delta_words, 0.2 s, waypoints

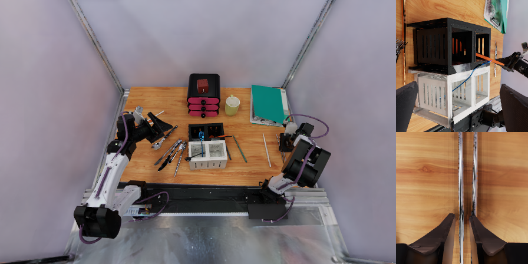R 456 919 442, 0 87 50, 100 0 0, 14. L -168 708 441, 59 43 69, 58 -81 0, 84. Camera 943, -2 86 52, 100 2 0

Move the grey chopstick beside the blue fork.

R left 6 up 12 near 1 tipnear 1 close 1 L tipaway 0
